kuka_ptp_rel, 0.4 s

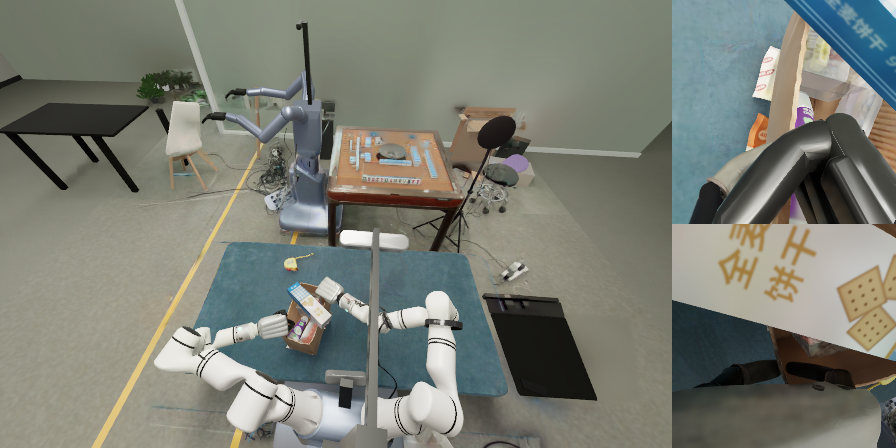R joints 77 -81 26 -103 -22 38 -81, 407 91 217, 12 9 -99, 37 92 13, 4, tips -1 103 105, -24 111 137, -27 78 76, -41 81 68, -55 74 64. L joints -29 -64 -1 -72 138 91 35, 298 242 206, 43 -26 -86, -1 -96 28, 5, tips 3 97 109, 31 105 138, 26 76 79, 40 79 71, 54 82 57. Camera -103 23 1252, 67 4 -74, 7 -100 1

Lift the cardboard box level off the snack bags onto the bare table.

R: PTP_REL {A1 -0.13, A2 0.02, A3 0.00, A4 -0.01, A5 -0.16, A6 -0.06, A7 0.04}
R: GRIP(0.0)
L: PTP_REL {A1 -0.06, A2 -0.18, A3 0.07, A4 0.26, A5 -0.06, A6 0.08, A7 -0.03}
L: GRIP(0.0)
